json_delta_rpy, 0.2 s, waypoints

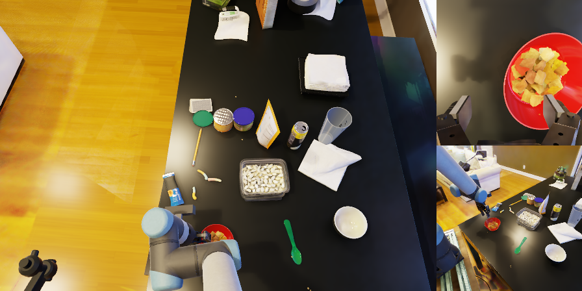R 370 122 88, 0 -28 -96, 0 -96 28, 66. Camera 199 46 1116, 46 0 -89, 0 -100 0

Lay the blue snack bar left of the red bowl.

{"arm": {"position": {"x": 9.0, "y": 3.9, "z": 0.0}, "rotation": {"roll": 0.7, "pitch": 0.1, "yaw": 1.0}}}
